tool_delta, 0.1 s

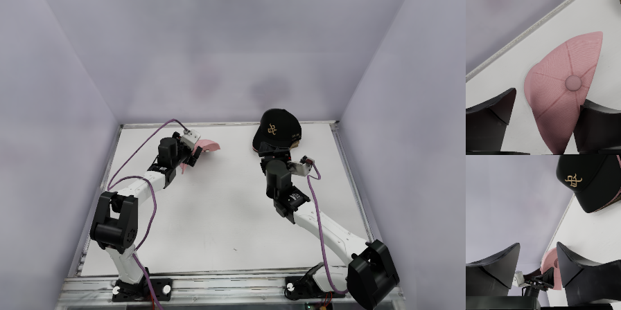R 118 707 501, 14 17 97, 29 93 -21, 60. L -193 846 613, 33 39 86, 84 28 -45, 73. Camera 985, 0 83 56, 100 1 0

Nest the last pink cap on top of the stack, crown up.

R500500500500500500501 L467486504482493464498
